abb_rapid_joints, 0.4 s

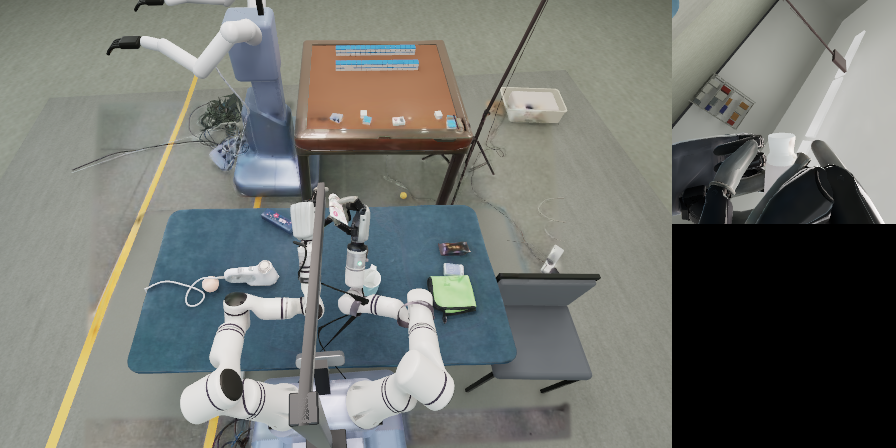R joints 61 -112 46 -70 -83 97 32, 446 -46 530, -2 71 71, 52 -60 61, 14, tips -14 99 112, -31 114 141, -28 70 86, -43 79 73, -62 80 69. L joints -75 -111 -52 -89 64 97 48, 494 -30 497, 53 -85 8, 50 39 77, 49, tips 21 88 125, 43 129 146, 33 79 77, 44 85 63, 57 82 49. Camera -139 -34 1310, 56 -1 -83, -4 -100 -1
T_ROB_R: MoveAbsJ [60.9,-111.6,46.3,-70.4,-83.4,96.9,32.0], vmax, fine, tool0;
T_ROB_R: g_MoveTo 14.2;
T_ROB_R: Set_thumb [-14.0,98.8,112.2];
T_ROB_R: Set_index [-31.1,113.9,140.7];
T_ROB_R: Set_middle [-27.6,70.1,85.8];
T_ROB_R: Set_ring [-43.3,79.0,73.4];
T_ROB_R: Set_little [-62.0,79.9,68.7];
T_ROB_L: MoveAbsJ [-75.5,-110.9,-51.7,-89.1,63.7,96.7,47.9], vmax, fine, tool0;
T_ROB_L: g_MoveTo 48.9;
T_ROB_L: Set_thumb [20.9,88.3,124.8];
T_ROB_L: Set_index [42.5,128.6,146.3];
T_ROB_L: Set_middle [32.9,78.6,77.2];
T_ROB_L: Set_ring [43.9,84.6,63.3];
T_ROB_L: Set_little [56.8,82.1,49.1];

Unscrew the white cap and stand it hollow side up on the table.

T_ROB_R: g_MoveTo 0.4;
T_ROB_R: Set_thumb [-14.3,98.5,113.0];
T_ROB_L: MoveAbsJ [-78.2,-111.0,-52.0,-86.0,62.0,96.9,47.1], vmax, fine, tool0;
T_ROB_L: g_MoveTo 12.5;
T_ROB_L: Set_thumb [18.7,92.8,119.1];
T_ROB_L: Set_index [42.8,118.8,143.6];
